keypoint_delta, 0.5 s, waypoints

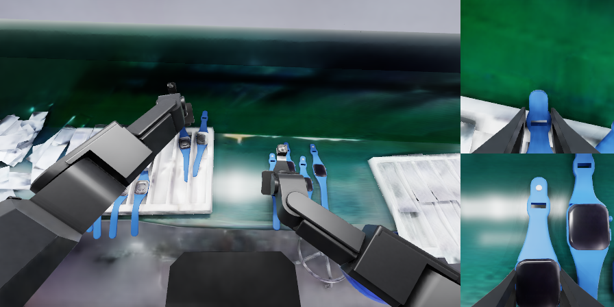R 145 604 245, 2 90 44, 100 0 -5, 39. L -172 585 462, -8 92 37, 98 0 21, 27. Base. Camera 625, 1 87 50, 100 -1 0

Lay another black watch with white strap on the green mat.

R498496496484504495520504491 L502498500475501492528501504 B500500500
